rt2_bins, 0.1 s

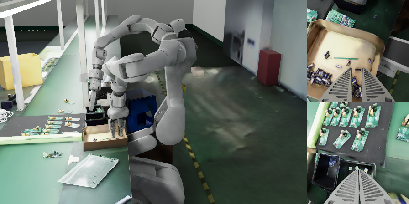R 209 -194 57, 15 39 -91, 30 -89 -33, 0. L 44 136 36, 8 -16 -98, -88 -47 0, 28. Base. Camera -54 1753 802, -5 -94 -34, -100 6 0

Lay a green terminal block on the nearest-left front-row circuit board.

0 129 128 126 128 128 128 255 128 128 128 128 128 128 195 128 128 128
